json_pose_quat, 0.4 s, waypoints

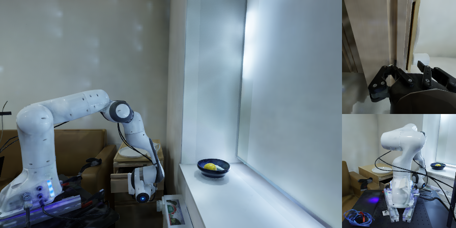R 611 10 149, 72 69 -4, 4 1 100, 70. Camera -207 -845 719, 79 60 -13, 61 -80 0
{"arm": {"position": [0.611, 0.010, 0.149], "rotation": [0.265, 0.290, 0.661, 0.639], "gripper": 0.070}}

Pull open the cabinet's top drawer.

{"arm": {"position": [0.557, -0.038, 0.191], "rotation": [0.278, 0.272, 0.646, 0.657]}}
